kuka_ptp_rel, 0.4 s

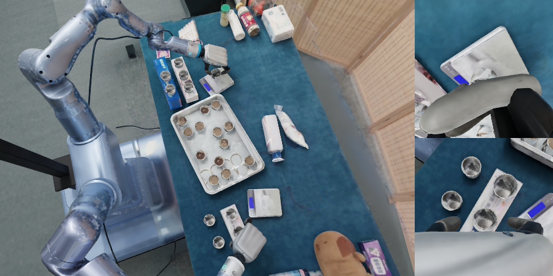R joints 35 -63 -9 -71 -104 57 30, 381 -337 90, -20 28 -94, 81 59 0, 70, tips -14 87 125, -25 147 142, -31 77 83, -45 60 77, -63 68 61. L joints -48 -76 -8 -64 73 26 -3, 507 314 62, -9 -33 -94, 96 -28 0, 39, tips 13 93 120, 28 129 139, 32 74 89, 50 64 80, 65 80 68. Camera 286 -269 1062, 9 29 -95, 95 -30 0

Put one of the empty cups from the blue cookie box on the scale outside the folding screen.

R: PTP_REL {A1 0.07, A2 -0.05, A3 -0.08, A4 0.08, A5 -0.13, A6 0.04, A7 0.10}
R: GRIP(69.3)
L: PTP_REL {A1 -0.69, A2 -3.14, A3 -0.21, A4 3.69, A5 -0.81, A6 -0.51, A7 0.89}
L: GRIP(22.2)
